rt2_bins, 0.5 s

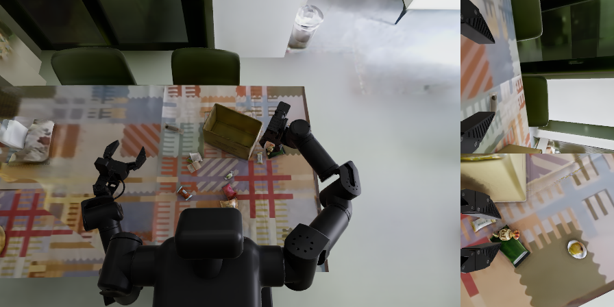R 486 -250 62, 0 0 -100, -45 -89 0, 42. L 483 349 151, 93 -25 -27, -26 -97 -2, 108. Camera 30 -44 1237, 34 -2 -94, -2 -100 1

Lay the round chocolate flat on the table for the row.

0 131 120 108 128 129 128 169 128 128 128 128 128 128 0
